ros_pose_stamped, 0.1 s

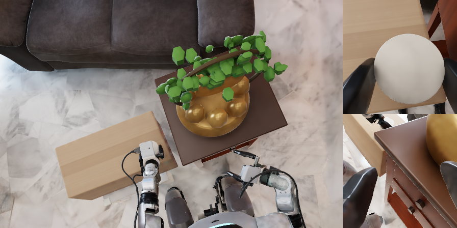R 197 -125 847, 65 64 -42, 76 -57 30, 66. L 356 146 670, 68 -6 -73, -8 -100 1, 63. Camera 135 14 1859, 27 1 -96, -29 -95 -9
right_pose: {position: {x: 0.1974, y: -0.1248, z: 0.8473}, orientation: {x: -0.714, y: -0.446, z: -0.526, w: 0.118}}
right_gripper: {position: 0.0664}
left_pose: {position: {x: 0.3565, y: 0.1458, z: 0.6703}, orientation: {x: 0.930, y: -0.036, z: 0.366, w: 0.019}}
left_gripper: {position: 0.0630}

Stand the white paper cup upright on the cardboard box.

right_pose: {position: {x: 0.1974, y: -0.1246, z: 0.8473}, orientation: {x: -0.714, y: -0.447, z: -0.526, w: 0.118}}
left_pose: {position: {x: 0.3566, y: 0.1465, z: 0.6673}, orientation: {x: 0.930, y: -0.037, z: 0.365, w: 0.018}}
left_gripper: {position: 0.0598}
